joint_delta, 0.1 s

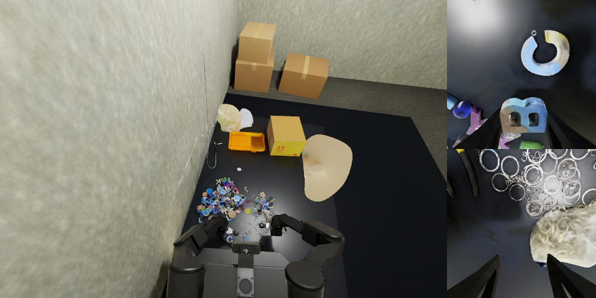R joints -44 40 88 -76 -31 36 52, 346 -254 108, -1 -9 -100, 100 -1 -1, 53. L joints 26 -12 -55 59 -12 -59 -44, 335 89 34, 0 0 -100, -96 27 0, 46. Camera -53 69 1472, 62 3 -79, 5 -100 0

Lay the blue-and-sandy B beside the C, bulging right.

R500500500500500500500501 L497493504506504498498489
